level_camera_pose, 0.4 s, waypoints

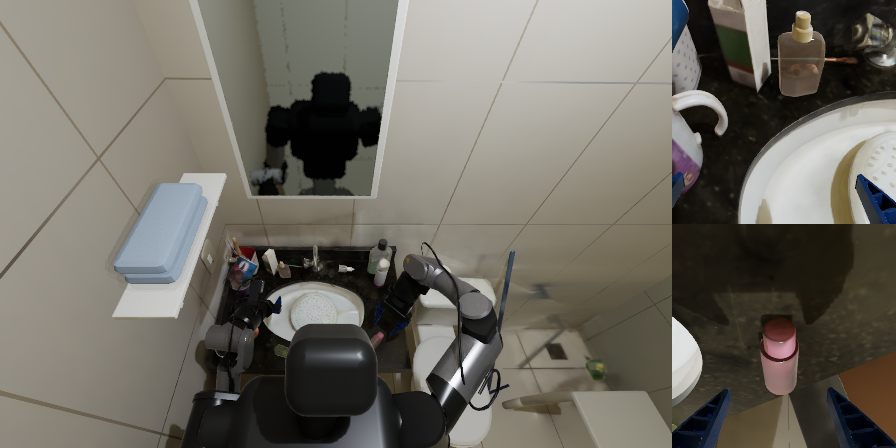R 185 1039 404, -38 84 -40, 73 1 -68, 60. L -249 1019 512, 12 59 80, 99 -1 -14, 101. Camera 1114, 1 76 65, 100 -1 0
R546760351462584460573501432060 L438755378512559580599499486101

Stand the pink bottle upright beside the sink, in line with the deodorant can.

R540772344461583459572500431060
